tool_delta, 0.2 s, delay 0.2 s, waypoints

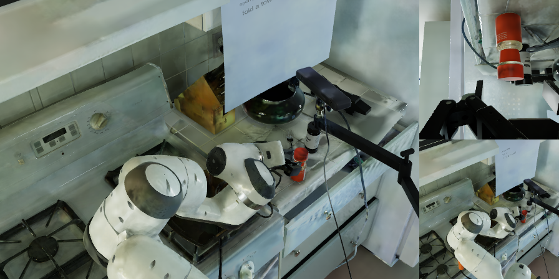R 219 964 1002, 63 53 57, -67 0 74, 73. Camera 1095, -1 66 75, 100 1 0

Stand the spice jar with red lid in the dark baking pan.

R512503509501500500499
